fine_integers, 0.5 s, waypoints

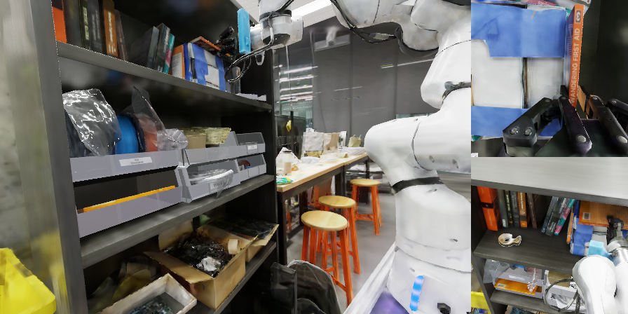R 633 74 697, 88 48 0, 0 1 100, 23. Camera -37 542 325, 77 -64 -10, -64 -77 -5
63338,7374,69662,9248,15656,15603,2256

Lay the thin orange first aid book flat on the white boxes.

63317,7385,69387,9283,15689,15579,4048
